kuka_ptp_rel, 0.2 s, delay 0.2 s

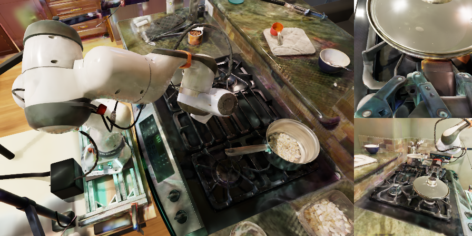R joints 55 -28 -68 -151 27 131 61, 406 69 89, 3 74 -68, 100 -1 3, 39. Camera 122 -515 840, 18 54 -82, 95 -32 0

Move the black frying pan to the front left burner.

PTP_REL {A1 -0.20, A2 -0.06, A3 0.29, A4 0.12, A5 -0.24, A6 -0.20, A7 0.32}
GRIP(65.9)
